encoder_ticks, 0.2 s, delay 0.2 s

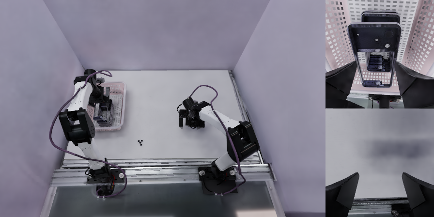R joints 27 90 60 -47 8 31, 259 -175 65, 26 -1 -96, -7 -100 -1, 91. L joints 8 110 98 -62 -1 4, 390 362 129, 27 5 -96, 7 -100 -3, 80. Camera -158 5 961, 52 -2 -85, -3 -100 1
2356,3071,2732,1515,2136,2397,91,2139,3297,3162,1337,2042,2094,80

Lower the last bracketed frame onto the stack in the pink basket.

2356,3071,2732,1515,2136,2397,92,2138,3324,3154,1364,2059,2101,66
